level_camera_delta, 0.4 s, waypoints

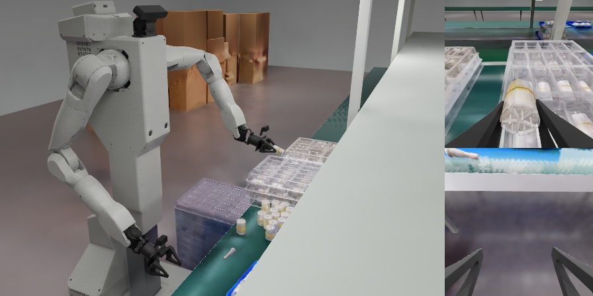R -197 1008 1362, 81 39 -42, -46 -1 -89, 90. L 282 756 2044, 85 26 -45, -46 0 -89, 39. Base. Camera 955, 0 34 94, 100 0 0

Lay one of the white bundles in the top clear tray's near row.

R500500500500500500499 L500518495500500500489 B500500500
